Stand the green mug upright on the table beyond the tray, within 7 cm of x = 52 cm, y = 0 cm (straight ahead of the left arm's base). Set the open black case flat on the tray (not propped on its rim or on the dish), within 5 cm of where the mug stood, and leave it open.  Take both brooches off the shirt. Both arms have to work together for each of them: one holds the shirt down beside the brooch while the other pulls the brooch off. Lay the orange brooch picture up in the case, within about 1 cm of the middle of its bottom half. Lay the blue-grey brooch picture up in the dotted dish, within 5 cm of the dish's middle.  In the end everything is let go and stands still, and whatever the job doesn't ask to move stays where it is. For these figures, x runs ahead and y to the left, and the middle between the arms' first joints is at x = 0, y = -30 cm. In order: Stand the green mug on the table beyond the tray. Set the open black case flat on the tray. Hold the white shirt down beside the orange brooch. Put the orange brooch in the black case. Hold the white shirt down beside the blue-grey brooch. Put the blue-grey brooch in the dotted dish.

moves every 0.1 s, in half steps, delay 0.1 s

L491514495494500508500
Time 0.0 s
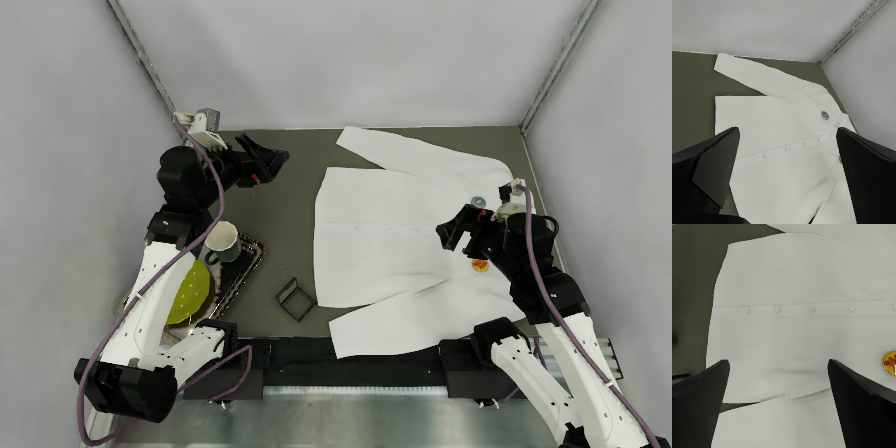C560 R561677351477544587592539505087 L463645379553510584574447459087

L482528490490500515500
L471550482483502527492
L459558474478502536492
L453562469476504542489
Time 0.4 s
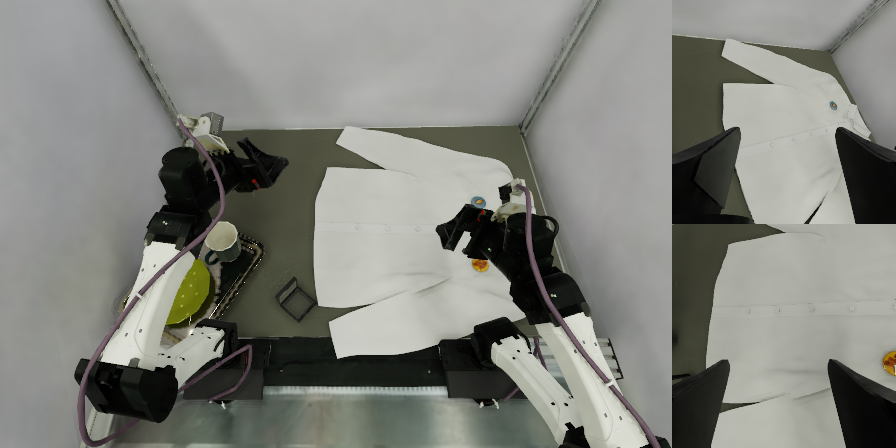C560 R561677351477544587592539505087 L460653378551522583579450465079

L451558465475506544494
L452560464475508544489
L452566464473510545492
L452570464473510545487
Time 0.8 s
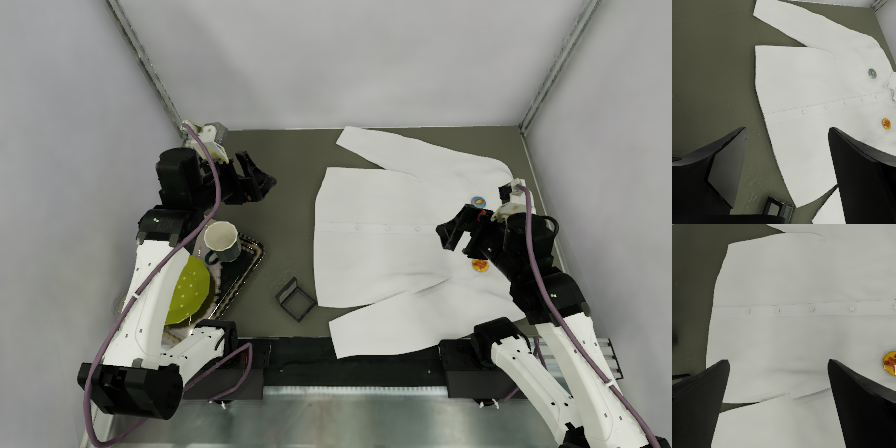C560 R561677351477544587592539505087 L453663373545543578588462470067

L448568466472508547492
L444564467474506548487
L441562468474504548491
L438560468475504547491
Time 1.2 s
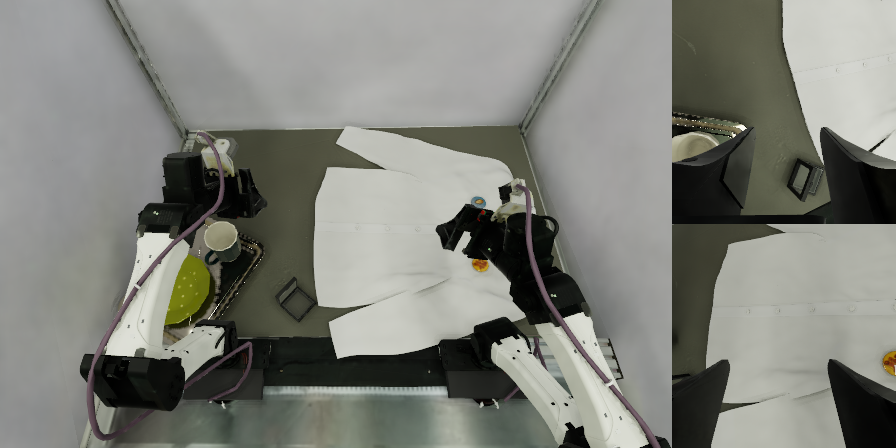C560 R561677351477544587592539505087 L447676368537564568593477471052

L437560470475502547500
L440556472476502545500
L443552475479502542500
L452546477481502536500
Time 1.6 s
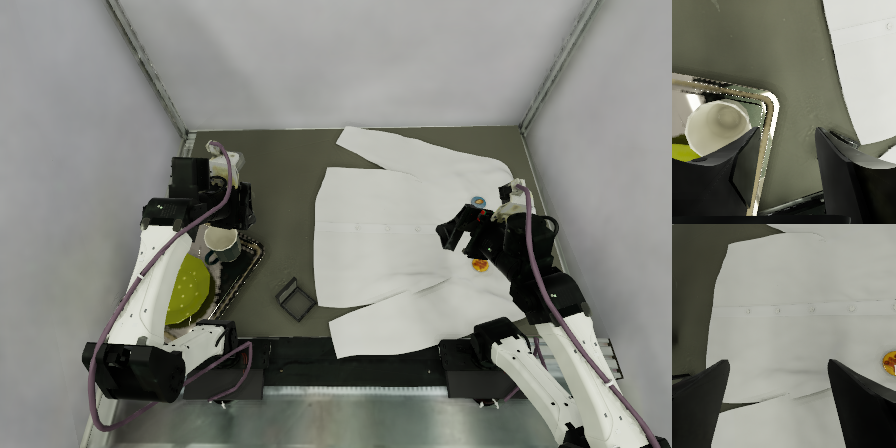C560 R561677351477544587592539505087 L440684364524577559596492472049

L467534481486504527500
L474532481485502521500
L477530484485502519500
L480530484486502517500
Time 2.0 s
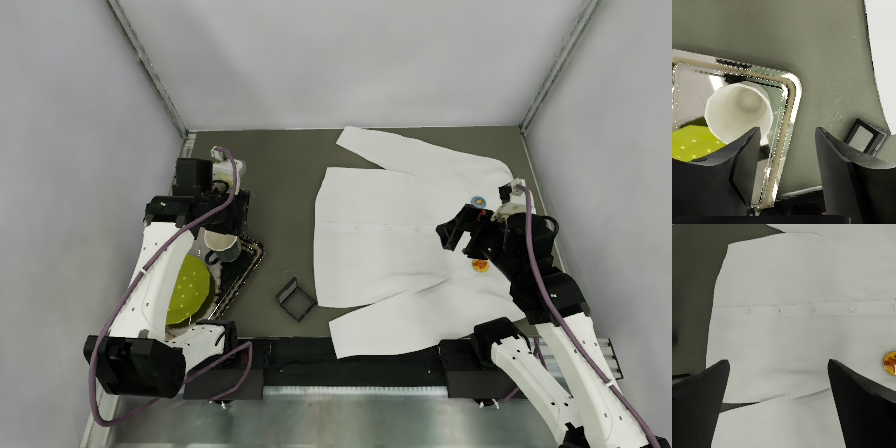C560 R561677351477544587592539505087 L435688363515582555596502472049

L481530485487502516500
L483528483489502514500
L484524485490502512500
L486522486490504512500
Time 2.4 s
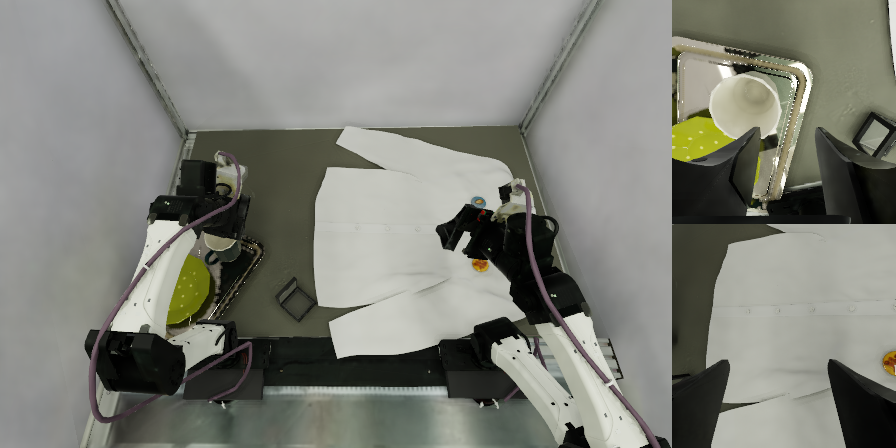C560 R561677351477544587592539505087 L433691361510585551596506472049

L487522487488504511500
L490518490490502510500
L495514491492502506500
L495510491493502505500
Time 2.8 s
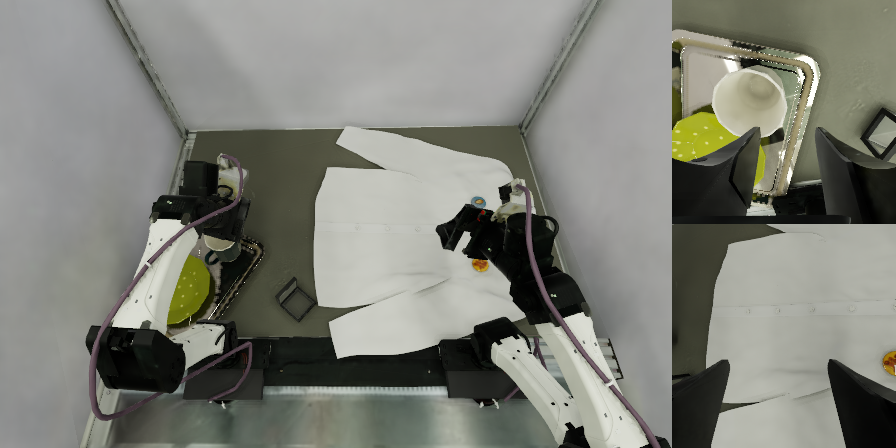C560 R561677351477544587592539505087 L432693361507587549595509471049

L498508490495502503500
L496506492
L498506490
L498506493
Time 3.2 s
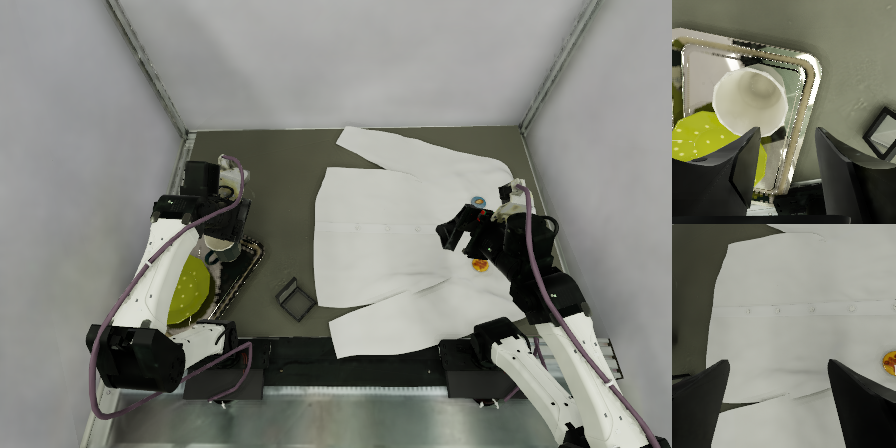C560 R561677351477544587592539505087 L431693360506587549595510471049

L499504494
L500504497
hold
hold
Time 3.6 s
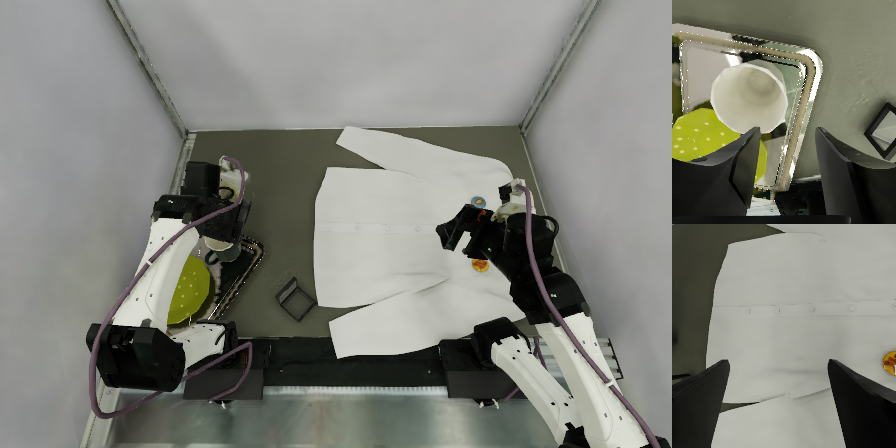C560 R561677351477544587592539505087 L431694360506588547595510470049

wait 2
L499512514504500498500
L496524530508502499500
L494538536508502499500
L493540543513500497500
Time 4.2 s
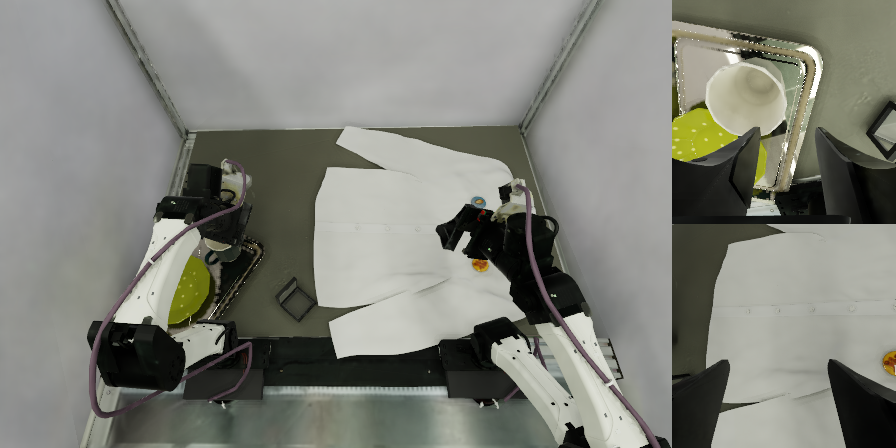C560 R561677351477544587592539505087 L431699360506589545594510468049

L493540543513498497500
L496540540514498496500
L498540537511500496500
L499538533509500495500
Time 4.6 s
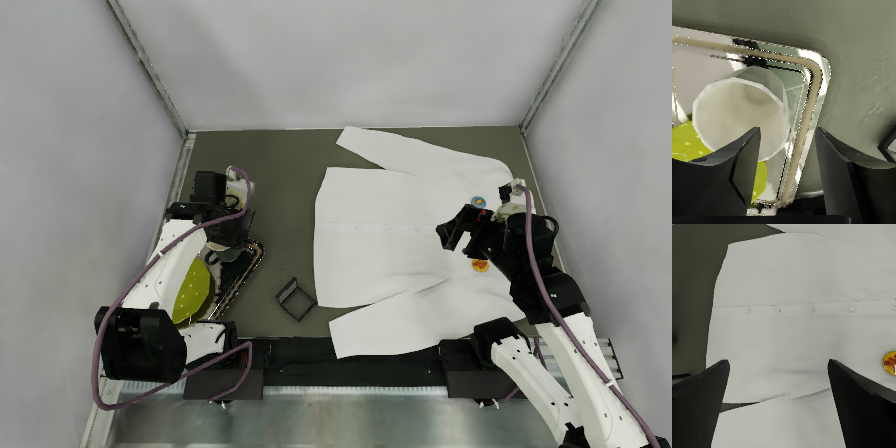C560 R561677351477544587592539505087 L430707362505589544594511469049

L499532527507498495500
L499528520504498495500
L500514518507498495500
L502504517507498495500
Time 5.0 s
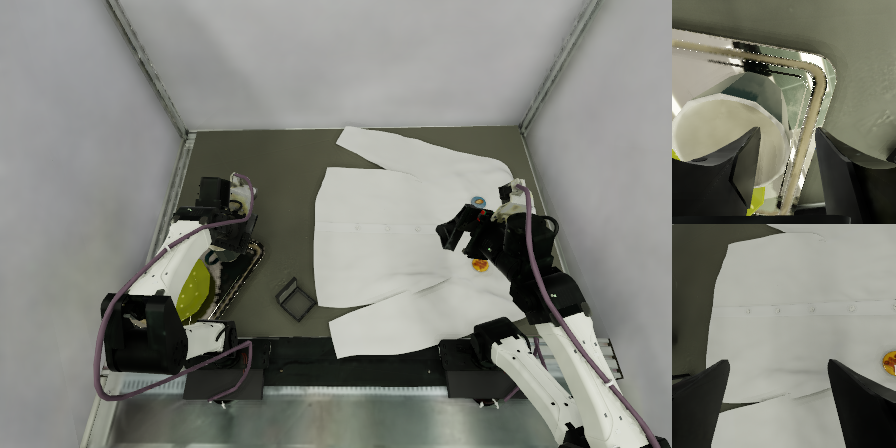C560 R561677351477544587592539505087 L430714362504591542594510468049

L502494520509498495481
L500492518509498495481
L502492517509498495486
L500492516507498495500
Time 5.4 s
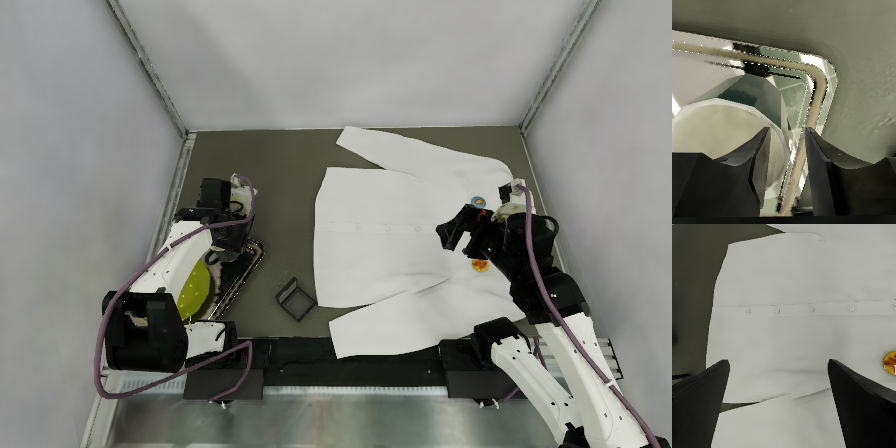C560 R561677351477544587592539505087 L430714363505590543594510469030

L501492514507500495500
L502494510505500497500
L502494507
L502496504501500498470
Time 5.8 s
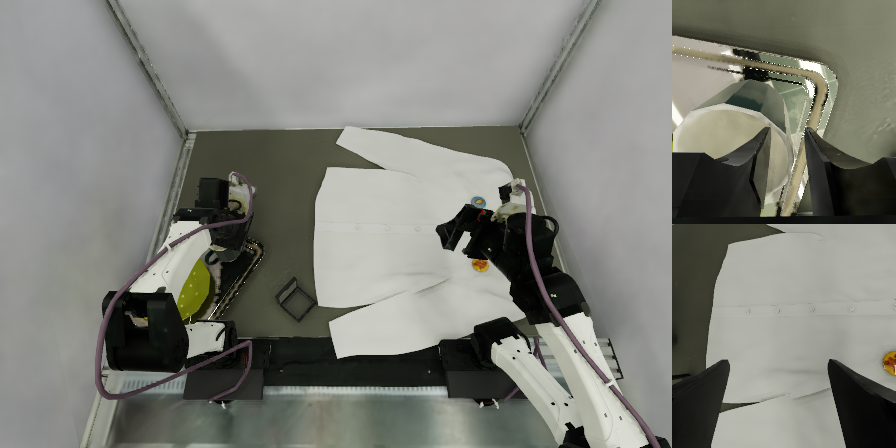C560 R561677351477544587592539505087 L430713364506589545595509469030

L502496501500500500470
L500498500500500500481
L500498500500500500493
L500498500500500500493
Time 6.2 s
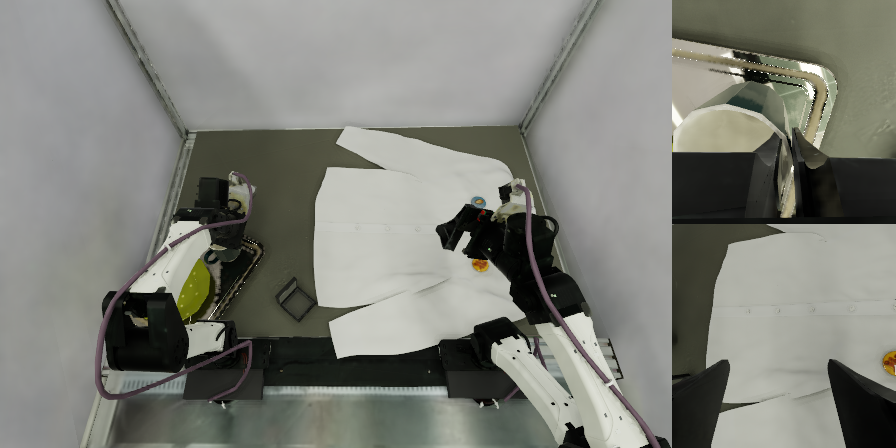C560 R561677351477544587592539505087 L430713364506589546595509469008

L500498500500500500493
L500478500
L500460500
L502430507
L503404518
L506404549506506502493
L511422566504512501493
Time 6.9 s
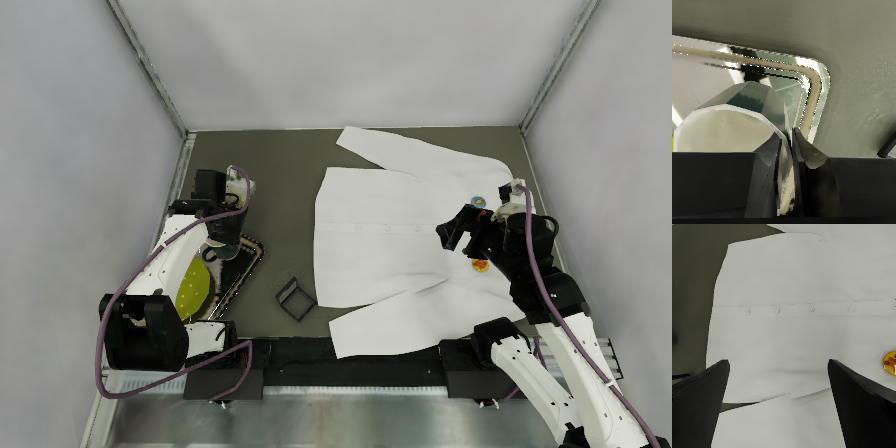C560 R561677351477544587592539505087 L431704366508589545595508469007

L518454574500518503493
L521470576499522502493
L521472582502524504493
L522468587506524502493
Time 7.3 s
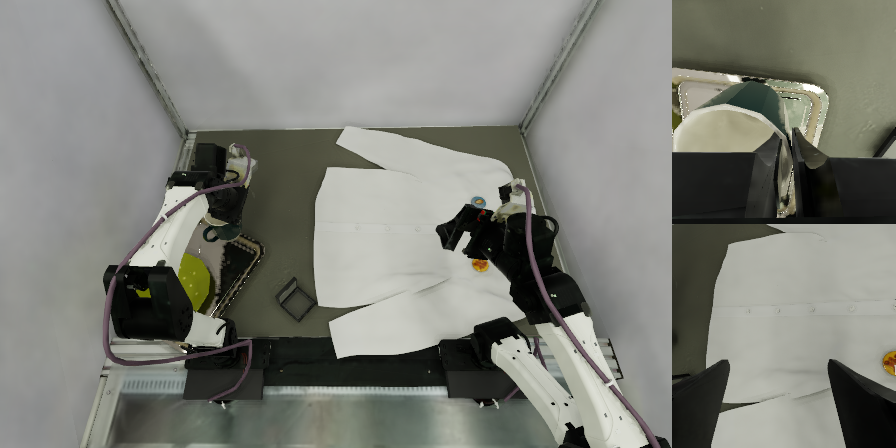C560 R561677351477544587592539505087 L433701377511591540593505463007

L522470593507526503493
L522474593509526502493
L521484592506526499493
L519492590505526497493
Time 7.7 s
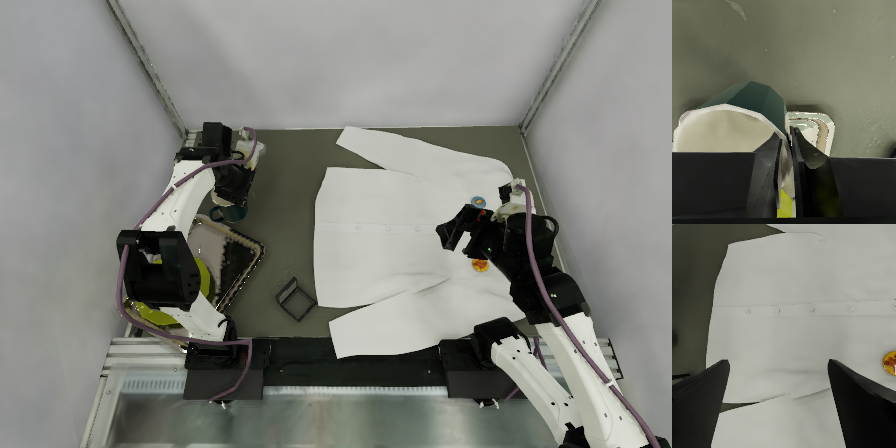C560 R561677351477544587592539505087 L435701390516591539589504454007

L516498588505526497493
L517504586505526494493
L510494560505520497493
L506492556507518495493
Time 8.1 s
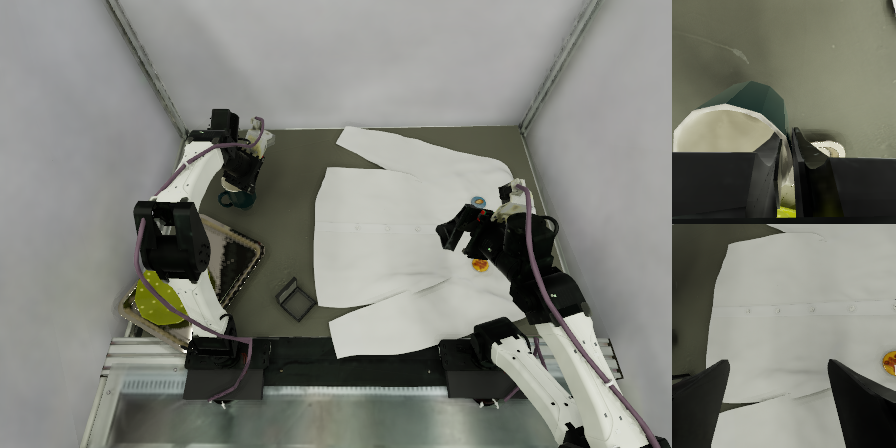C560 R561677351477544587592539505087 L438706402523591534583500445007

L501490550508516496493
L501488555508516496493
L502486545510512498493
L503486538507512498493
